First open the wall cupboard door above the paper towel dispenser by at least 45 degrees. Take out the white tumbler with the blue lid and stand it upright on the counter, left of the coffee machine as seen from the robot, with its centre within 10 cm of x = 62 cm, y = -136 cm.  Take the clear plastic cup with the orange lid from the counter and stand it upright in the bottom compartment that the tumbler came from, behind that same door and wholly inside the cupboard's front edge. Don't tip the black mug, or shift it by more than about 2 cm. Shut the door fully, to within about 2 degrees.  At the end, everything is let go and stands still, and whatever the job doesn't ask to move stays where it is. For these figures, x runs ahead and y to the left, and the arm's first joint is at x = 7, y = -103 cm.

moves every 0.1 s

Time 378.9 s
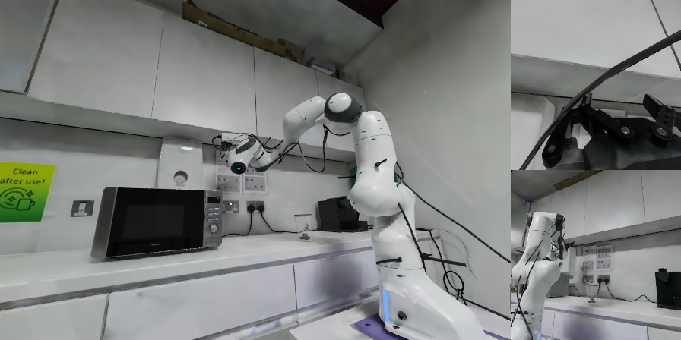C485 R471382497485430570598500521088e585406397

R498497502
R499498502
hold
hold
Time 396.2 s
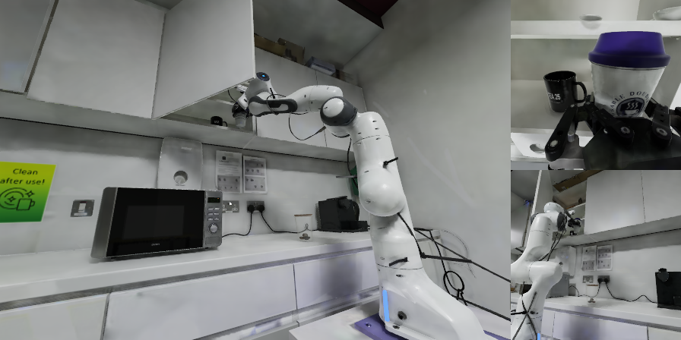C485 R480339504458511590591500542078e587406400

R525511460501504500490
R528513461500505500490
R530514460500506500490
R532515457500506501490
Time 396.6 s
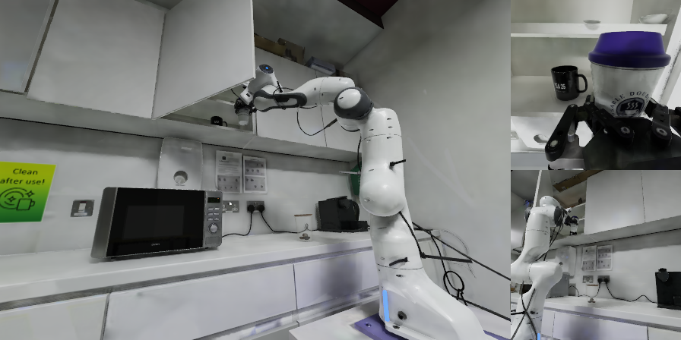C485 R485340493461512591592500539078e595404392

R528513464501505501490
R533521475501506501490
R539529486501507501490
R544537493501508501490
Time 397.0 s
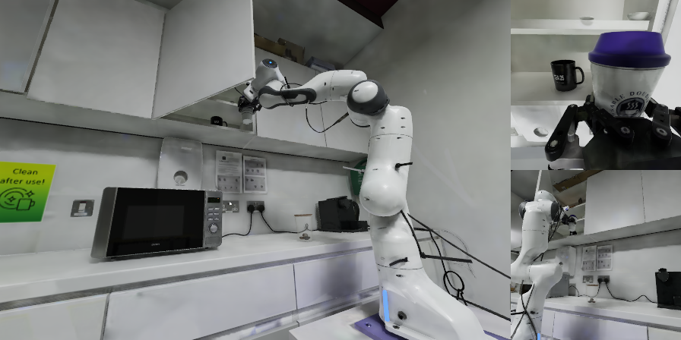C485 R492344486465512593594500535078e603404385

R537532496502506501490
R538533502502506501490
R538535507503505501490
R539538511503505501490
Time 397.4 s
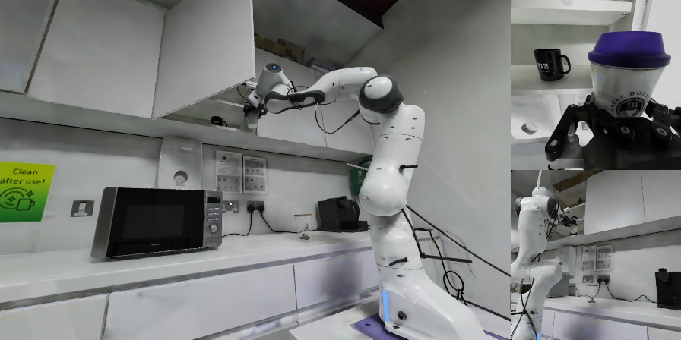C485 R501353488471514595595499530078e610405379

R533532510503504502490
R533533509503504502490
R533534509503504502490
R536537510503504502490
